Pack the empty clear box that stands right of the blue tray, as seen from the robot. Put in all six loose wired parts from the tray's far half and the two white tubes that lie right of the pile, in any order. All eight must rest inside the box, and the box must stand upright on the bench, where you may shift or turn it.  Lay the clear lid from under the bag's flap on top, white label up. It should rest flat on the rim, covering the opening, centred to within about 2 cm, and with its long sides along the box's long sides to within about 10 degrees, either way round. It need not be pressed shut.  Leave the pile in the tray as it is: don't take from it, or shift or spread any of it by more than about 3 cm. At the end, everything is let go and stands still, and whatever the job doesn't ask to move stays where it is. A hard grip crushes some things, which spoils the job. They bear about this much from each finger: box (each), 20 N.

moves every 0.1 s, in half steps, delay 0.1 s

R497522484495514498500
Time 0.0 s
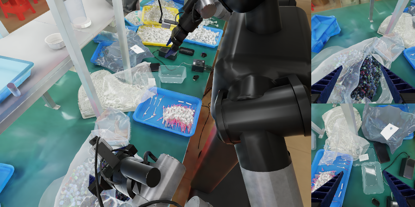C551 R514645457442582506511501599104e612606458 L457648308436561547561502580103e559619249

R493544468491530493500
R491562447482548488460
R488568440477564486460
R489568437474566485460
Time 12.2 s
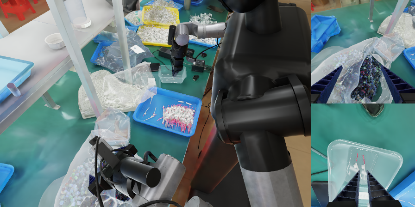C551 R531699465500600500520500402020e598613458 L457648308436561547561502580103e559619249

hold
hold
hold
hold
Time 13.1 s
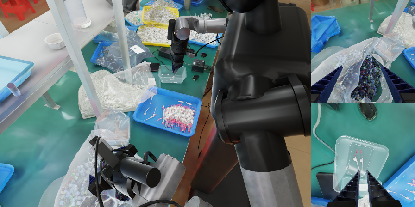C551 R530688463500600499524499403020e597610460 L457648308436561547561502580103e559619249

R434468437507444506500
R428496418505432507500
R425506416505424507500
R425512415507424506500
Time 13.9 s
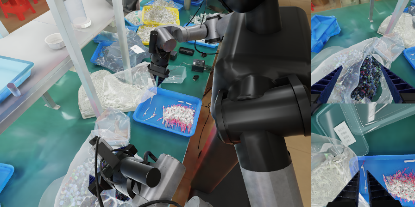C551 R501689432489599503594511467020e572614455 L457648308436561547561502580103e559619249

R475552472502492499500
R489528494
R495508498
R497500503
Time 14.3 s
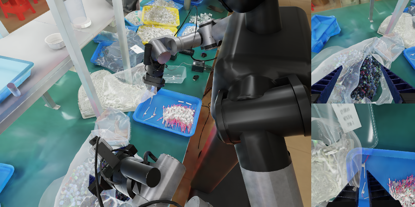C551 R496697426489599503596511476020e565618450 L457648308436561547561502580103e559619249

hold
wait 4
R500522500
R500544500
R506538498
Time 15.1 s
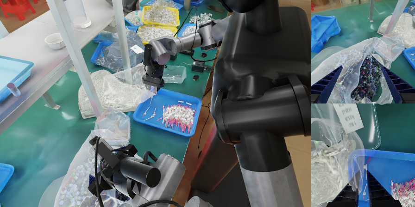C551 R496700427488599503596512476020e565618449 L457648308436561547561502580103e559619249

R504518500
R500504500500500500481
R498502501498500501481
R499502498498500501493
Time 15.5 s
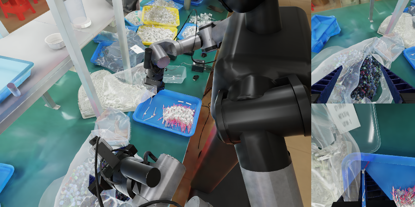C551 R496704427489599503596512476008e566619448 L457648308436561547561502580103e559619249

R500500500500500500493
R503500501500500500493
hold
R503474503
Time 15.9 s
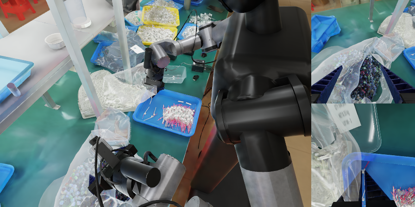C551 R496704427488599503596512476008e566619448 L457648308436561547561502580103e559619249

R504450505
R510426519500510500493
R525414533500518500493
R544432557497540499493
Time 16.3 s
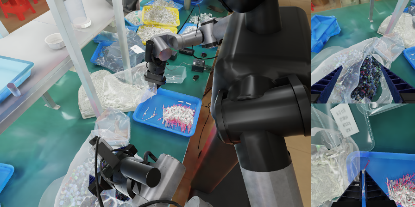C551 R499693430490599503595511470008e569616452 L457648308436561547561502580103e559619249

R561458572494562496493
R570478579493570494493
R564482575493572494493
R567484576493574494493
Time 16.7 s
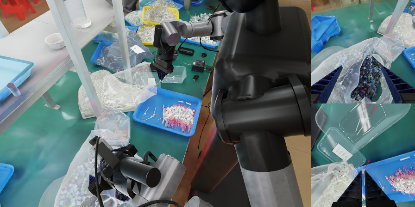C551 R511684444494600503572506431008e581611459 L457648308436561547561502580103e559619249

R568484580493574494493
R568498578496562495493
R564510575496552495493
R547546554497530497493
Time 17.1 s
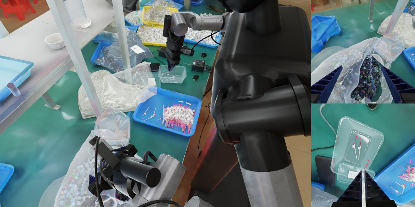C551 R525683460499600500530501405008e594608461 L457648308436561547561502580103e559619249

R530576540500510500493
R520580516
R514566507
R504536500500500500514
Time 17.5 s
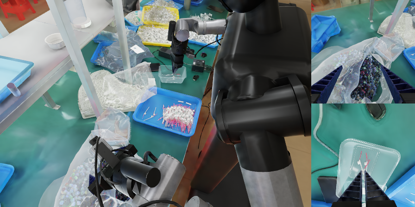C551 R531696468500600500522500402008e598611459 L457648308436561547561502580103e559619249

R504514498499500498513
R498502501500500500509
hold
hold
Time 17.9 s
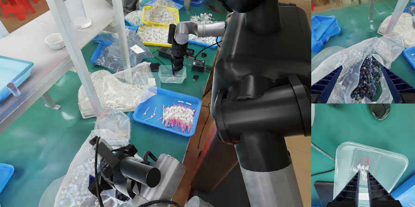C551 R531699468500600500522500402020e598612458 L457648308436561547561502580103e559619249

hold
hold
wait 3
R498476496
R498450494
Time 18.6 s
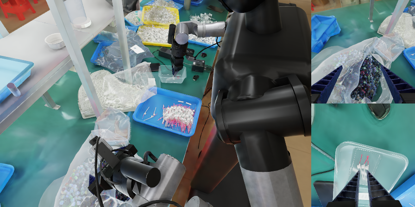C551 R531699467500600500522500402020e598612459 L457648308436561547561502580103e559619249

R491424489
R487412475500496500500
R473434446501480502500
R464462424501470502500
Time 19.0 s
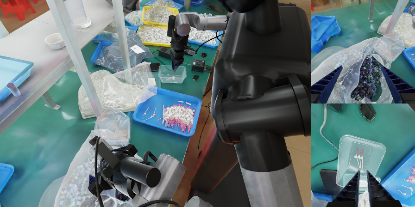C551 R529684462500600500524500403020e597608461 L457648308436561547561502580103e559619249

R456488397500456500500
R451500390500446500500
R451506384500440500500
R452506386500438500500
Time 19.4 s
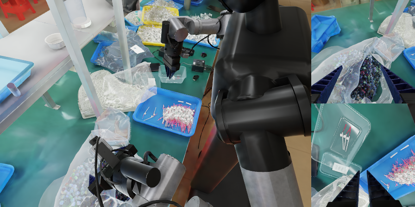C551 R520682442500600500555500417020e586611459 L457648308436561547561502580103e559619249

R452506386500438500500
R451508388502438499500e403504472
R453512390502442499500e403498465
R451514390502446499500
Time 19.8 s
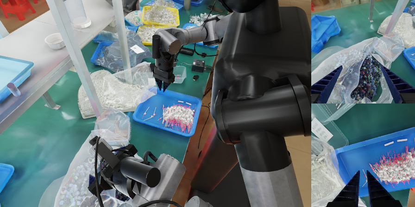C551 R510684417500600500586500450020e568615453 L457648308436561547561502580103e559619249

R458540405502460499500
R464562420502470499500
R480562448501486497500
R488550471
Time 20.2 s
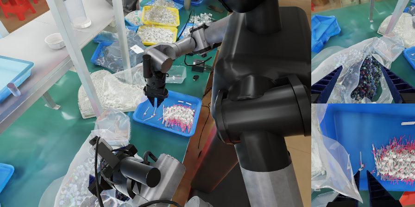C551 R501693398500600500597500475020e554618442 L457648308436561547561502580103e559619249

R495528493
R499508498
hold
hold
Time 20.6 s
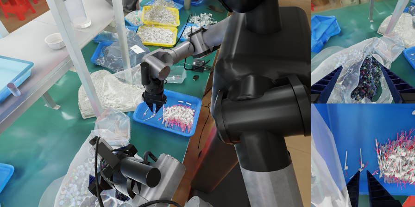C551 R500697395500600500597500475020e553620438 L457648308436561547561502580103e559619249

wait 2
R500524504
R500546504
R505538502
R503516501
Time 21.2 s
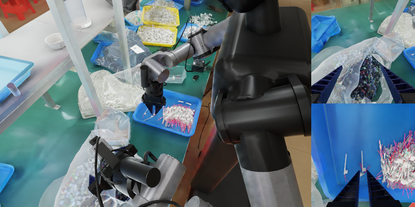C551 R500703396500600500597500476020e553621437 L457648308436561547561502580103e559619249

R500504500500500500480
R501502502500500500480
R501502502500500500492
R501502502500500500492
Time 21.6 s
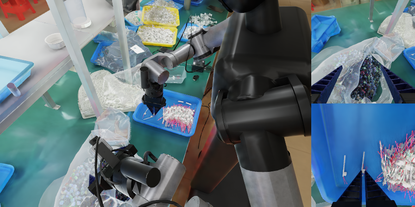C551 R500704396500600500597500476009e553622436 L457648308436561547561502580103e559619249

R503502501500500500492
hold
R502474504
R503448507
R505422526498502501492
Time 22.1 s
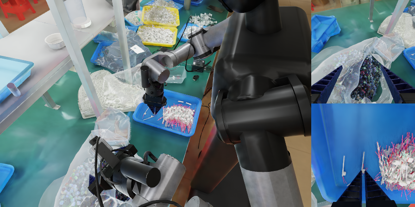C551 R501701396501600500597499475009e554621438 L457648308436561547561502580103e559619249

R512412545498506501492
R521434580501526502492
R530462602501542502492
R544480618500558500492
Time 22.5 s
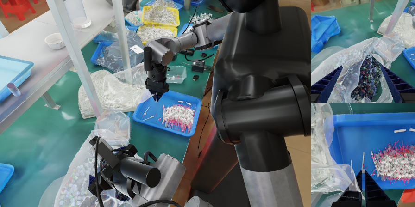C551 R504687409501600500593499462009e560615448 L457648308436561547561502580103e559619249

R542482619501568502492
R542486619501574502492e585468551
R542486619498576501492e581464542
R542484624500568500492
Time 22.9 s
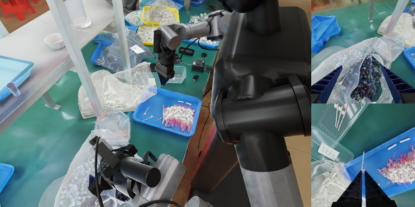C551 R514684434500600500562500421009e577610459 L457648308436561547561502580103e559619249

R540484624500564500492
R538496616501550502492
R537506608501534502492
R529544579500516500492
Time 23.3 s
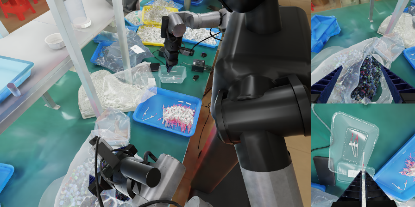C551 R522682459500600500526500403009e590604464 L457648308436561547561502580103e559619249

R517576556
R512580523
R507566512
R501536502499502498514
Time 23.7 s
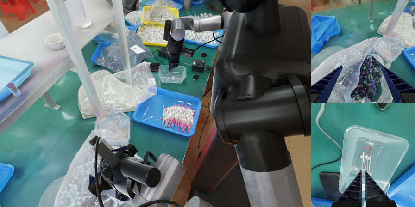C551 R525696469500600500521500402009e592607462 L457648308436561547561502580103e559619249

R500512500499502498512e496516491
R496500500501500502509e500510494
hold
hold
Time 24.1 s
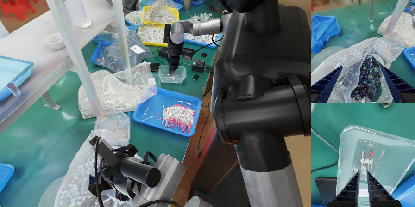C551 R526699469500600500521500402020e592610461 L457648308436561547561502580103e559619249

R496498500
R496498500
R496498502
hold
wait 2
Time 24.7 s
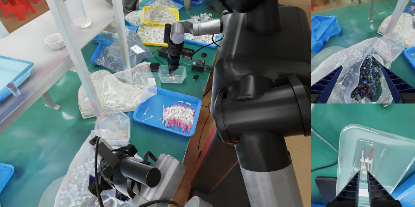C551 R526699469500600500521500402020e592609461 L457648308436561547561502580103e559619249

hold
R498474496
R498448494
R493424483
R490412467
R475438437500494500500
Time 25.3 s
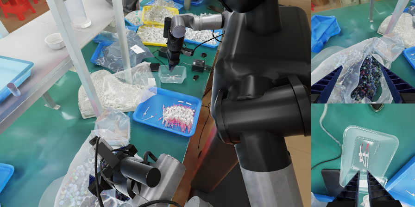C551 R525687466500600500520500402020e592606463 L457648308436561547561502580103e559619249

R465470413500490500500
R461494386497486499500
R458504381500486500500
R456508375500484500500
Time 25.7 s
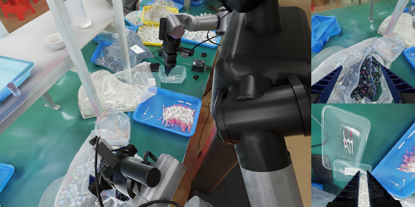C551 R517681448500600500526500403020e585608461 L457648308436561547561502580103e559619249

R458508375500484500500
R457508377500484500500
R459508378499484498500
R458510381499486498500e416512451
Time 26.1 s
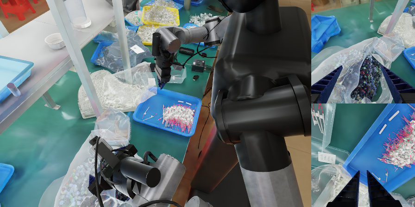C551 R508683422500600500536500407020e570616452 L457648308436561547561502580103e559619249

R457514383500486500500e416506446
R463540396502488499500
R467564407502492499500
R483564440
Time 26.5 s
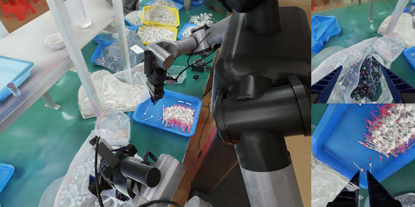C551 R498689399499600500544500410020e556620441 L457648308436561547561502580103e559619249

R491554465
R497532488
R503512497
R502502504
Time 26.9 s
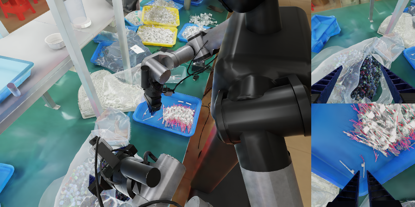C551 R496697392500600500545500411020e552623433 L457648308436561547561502580103e559619249

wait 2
R503524501499506498500
R503548501499510498500
R506538500499506498500
R504516500
